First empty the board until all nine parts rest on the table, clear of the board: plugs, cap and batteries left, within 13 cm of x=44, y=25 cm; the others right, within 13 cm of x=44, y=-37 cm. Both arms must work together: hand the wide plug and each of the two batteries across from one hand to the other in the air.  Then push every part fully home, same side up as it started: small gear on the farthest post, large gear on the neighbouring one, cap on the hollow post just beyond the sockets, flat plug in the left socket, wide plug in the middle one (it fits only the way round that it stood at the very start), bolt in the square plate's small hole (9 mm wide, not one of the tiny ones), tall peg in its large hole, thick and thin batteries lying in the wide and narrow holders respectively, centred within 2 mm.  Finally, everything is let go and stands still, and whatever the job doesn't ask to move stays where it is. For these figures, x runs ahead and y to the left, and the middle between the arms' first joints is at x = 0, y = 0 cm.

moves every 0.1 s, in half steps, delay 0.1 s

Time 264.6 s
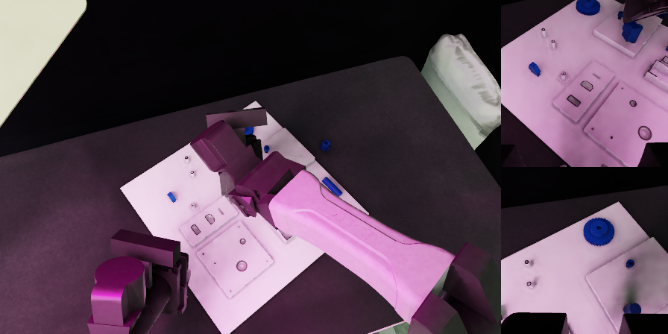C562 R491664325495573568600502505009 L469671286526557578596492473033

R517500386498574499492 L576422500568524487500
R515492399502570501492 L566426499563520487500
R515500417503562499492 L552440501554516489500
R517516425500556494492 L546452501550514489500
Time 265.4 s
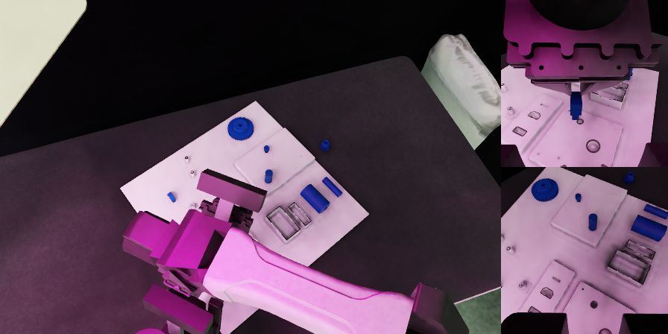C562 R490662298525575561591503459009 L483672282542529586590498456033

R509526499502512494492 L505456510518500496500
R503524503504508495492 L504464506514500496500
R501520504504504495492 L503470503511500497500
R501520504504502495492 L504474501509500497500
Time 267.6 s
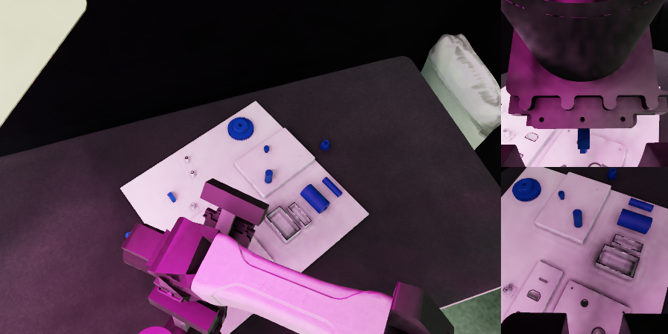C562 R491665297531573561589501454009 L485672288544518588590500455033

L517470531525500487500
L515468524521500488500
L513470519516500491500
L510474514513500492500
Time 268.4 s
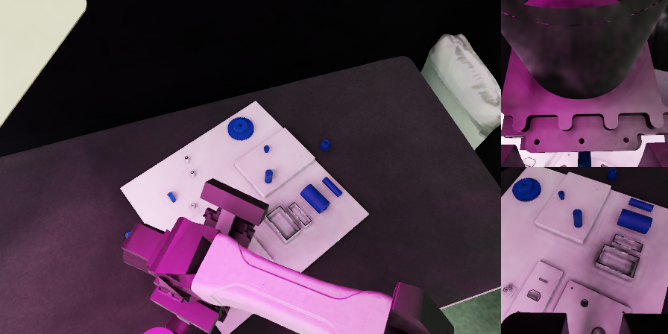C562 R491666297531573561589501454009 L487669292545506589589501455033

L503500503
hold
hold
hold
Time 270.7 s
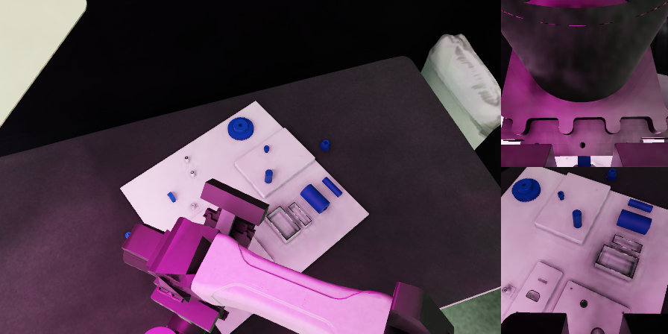C562 R491666297531573561589501454011 L488669293545504589589500455010

R497500501499500502538
R499500502500500500516 L496500501
L493500502
L493500502
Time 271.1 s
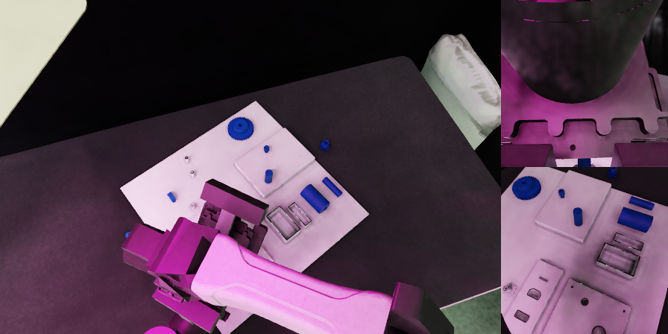C562 R491666297530574560589501454051 L489669292547504588588500453010

L493500502
L496500501
L496500501
L496500501
hold
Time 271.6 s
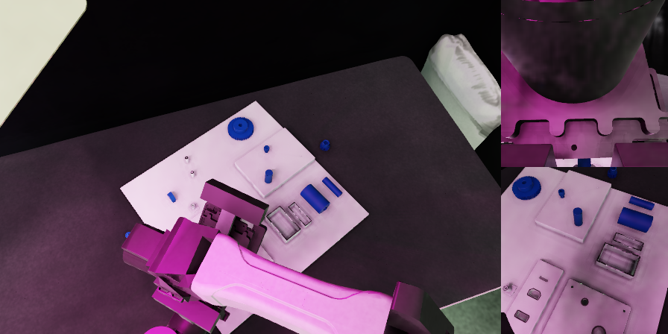C562 R491666297530574560589501454050 L489669292547504588588500453010

R502486513501494498500
R504474527501490498500
R504478565503474499500
R502484602504464501500
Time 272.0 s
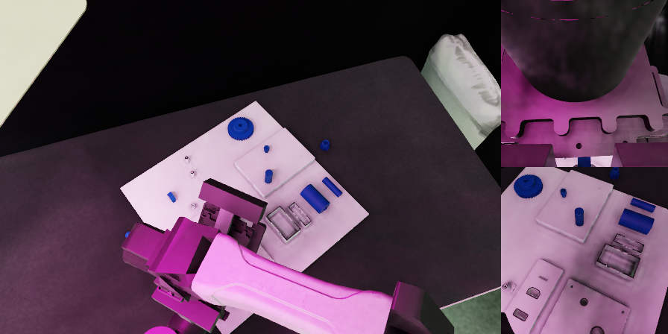C562 R491665299529574561591498459050 L488669293546504589589500454010

R505496637505452504500 L479504499497492501491
R503506649505442504500 L460508501497486501491
R494514652506432502500 L418518504494474500491
R483516652508426503500 L384526506491464501491
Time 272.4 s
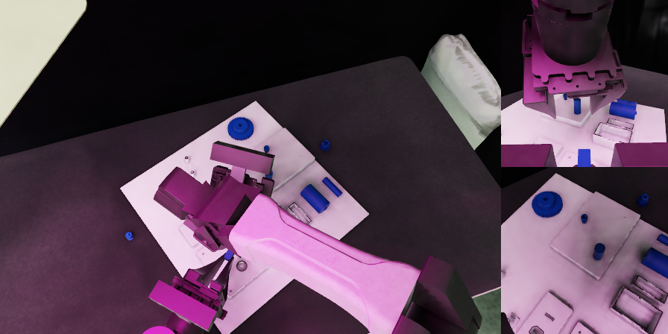C562 R495667317519575564596499473050 L486669293543505590590500457010

R476518652509424505500 L359530506491454501491
R476528652509424503500 L350528507492450499491
R480544643507426498500 L348530506492450499491
R480548635504430495500 L348530506492450499491
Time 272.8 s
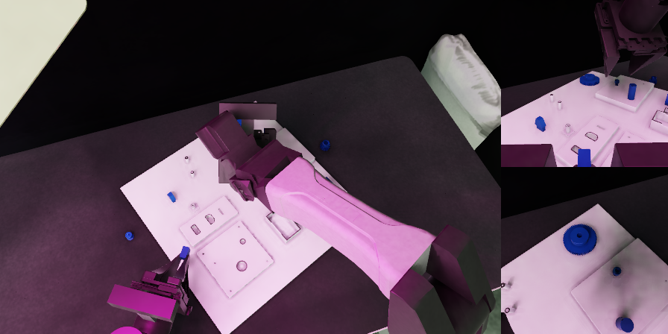C562 R496670341496573568600502503050 L463674295519510598598499481010

R477534621505436497500 L357536505490452499491
R476518610508440501500 L368536504492456499491
R480512592508448503500 L384530508494462500491
R486518580506454500500 L392524513496464501491
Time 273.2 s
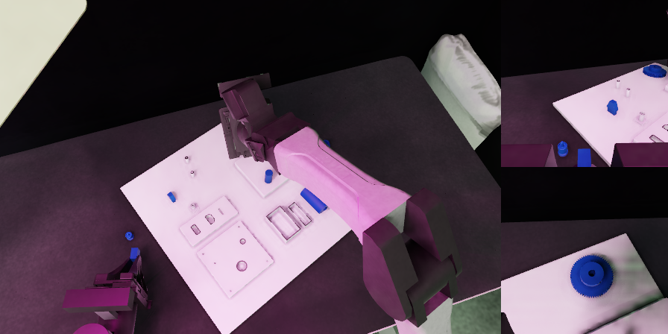C562 R495676359479573565596502529050 L440680295493516599600499507010

R492526563503462499500 L407516513498470499491
R494532549501468496500 L418516511498472499491
R497536528499478497500 L439522507498480499491
R498536512497486497500 L458526505498486499491
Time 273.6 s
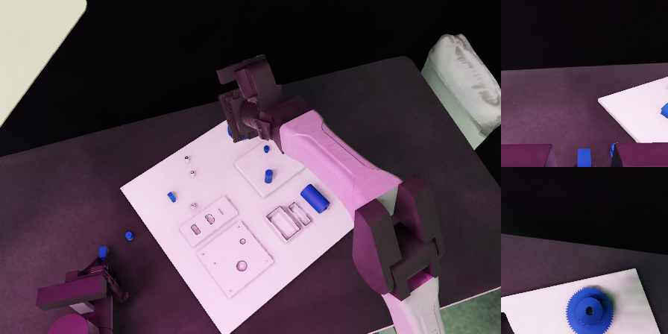C562 R494677370467570563589501546050 L424683297475518595597500525010

R499532502497492497500 L478528503500492500491
R501526504497494497500 L488522504
R503524505 L492512506506498502491
R503524505 L494508506
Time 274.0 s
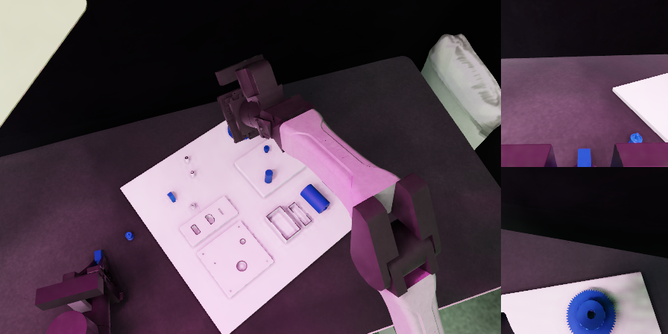C562 R493678370465571561588501548050 L422688296473519594596500528010

R503522505 L494508504
R504522506 L495508503
R504520506 L496508501
R505512504 L496508501
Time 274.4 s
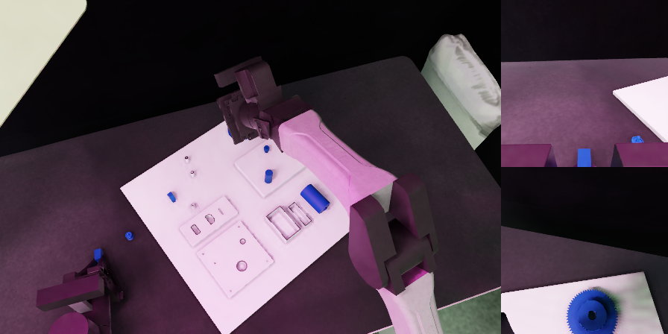C562 R493681370465572560587501549050 L422688297473518595596500528010

R503502503 L496508501
R501494503 L496508501
R500494500 L496508499
L497508497
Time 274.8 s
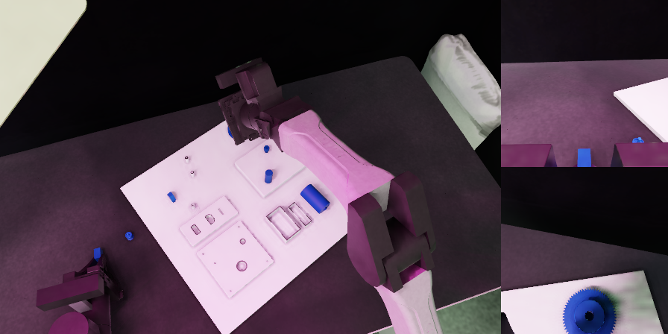C562 R494681371465572560587501549050 L422688297472517595596500528010

L499508496
L499508496
L501506496
L501508496
L501506496
L501506496
L501506496
R494504511 L501502496496500499524
R488508523 L501498496496500499524
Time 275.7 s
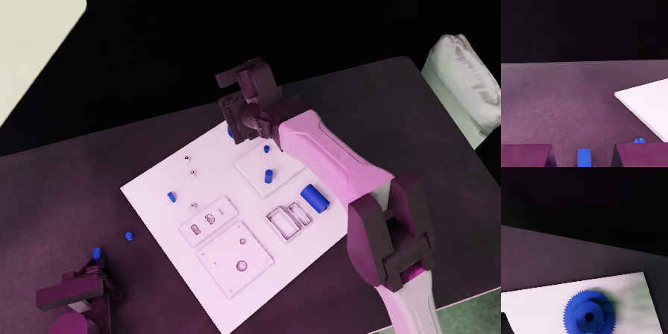C562 R494681371465572560587501549050 L421688297472517595596500528010

R483514532 L501496496496500499522
R485524533 L502482501
R492534516 L503458503
R498538506 L503436503
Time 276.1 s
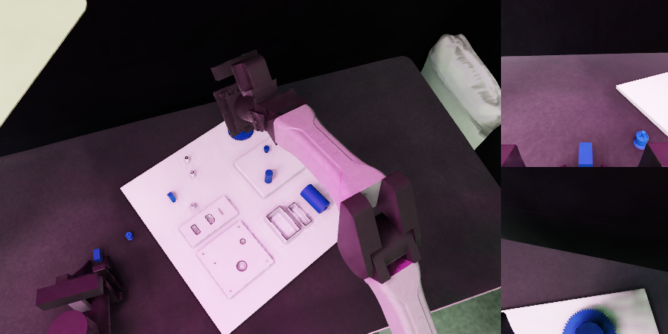C562 R491682376464570562587501549050 L421690296472521594596500528032

R503530499 L503400505
R502518501 L504374508506500500500
R502514501 L524394523490494492500
R502514501 L544426540473490485500
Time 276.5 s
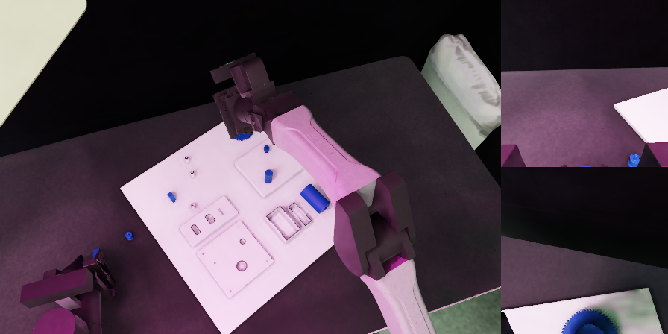C562 R491684376465571561587501549050 L420673297471518594595500530032

R502514501 L564478547457484477500
R502514501 L575524535444482471500
R502514501 L568550523438476471500
R502514501 L561558520436472470500
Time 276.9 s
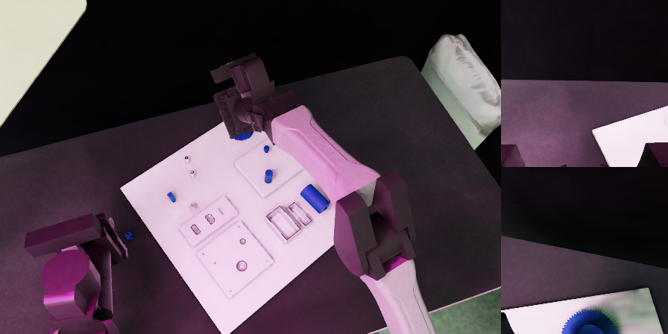C562 R491684376465571561587501549050 L432666309470537588594496534032

R502514501 L563554521437472473500
R499510502 L567544520442474472500
R499504502 L570534519444474473500
L571528520446474473500
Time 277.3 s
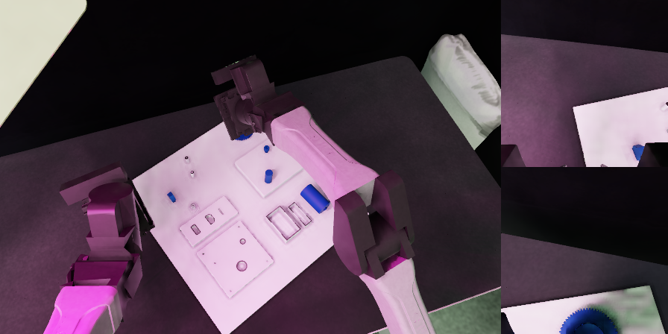C562 R491686376465572560587501549050 L440672316468562572590496544032

R499496502 L570526517448476474500
R499496502 L570526513449476475500
R497496501 L565526503454480478500
L561522499458482480500
